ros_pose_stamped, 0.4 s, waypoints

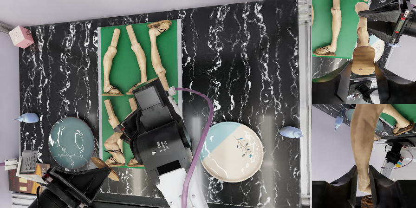R 377 -6 231, -4 67 -74, -80 -46 -38, 20. L 293 23 300, 61 -35 -71, 30 -73 62, 42. Camera 453 -198 705, -1 20 -98, -1 -98 -20
right_pose: {position: {x: 0.3774, y: -0.0059, z: 0.2306}, orientation: {x: -0.836, y: 0.413, z: 0.177, w: 0.314}}
right_gripper: {position: 0.0203}
left_pose: {position: {x: 0.2927, y: 0.0227, z: 0.2997}, orientation: {x: 0.891, y: 0.251, z: 0.264, w: 0.272}}
left_gripper: {position: 0.0420}

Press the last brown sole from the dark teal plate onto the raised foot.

right_pose: {position: {x: 0.3774, y: -0.0059, z: 0.2305}, orientation: {x: -0.837, y: 0.413, z: 0.177, w: 0.313}}
right_gripper: {position: 0.0000}
left_pose: {position: {x: 0.3013, y: 0.0184, z: 0.2911}, orientation: {x: 0.888, y: 0.252, z: 0.265, w: 0.280}}
left_gripper: {position: 0.0000}
